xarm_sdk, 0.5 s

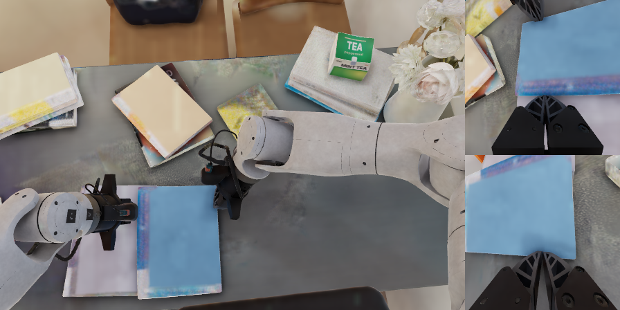R 288 38 14, -24 44 -86, 96 1 -26, 0. L 286 225 43, 20 -35 -92, -97 6 -23, 0. Camera 96 25 881, 34 -3 -94, -9 -100 0
right.set_servo_cartesian([288.2, 38.3, 14.2, -163.0, -25.3, 83.3])
right.set_gripper_position(0)
left.set_servo_cartesian([285.7, 225.0, 43.4, -165.7, -18.9, -98.3])
left.set_gripper_position(0)

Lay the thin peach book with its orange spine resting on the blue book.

right.set_servo_cartesian([295.9, 27.8, 15.7, -163.0, -26.0, 83.5])
left.set_servo_cartesian([295.4, 235.8, 51.7, -165.5, -19.5, -99.0])
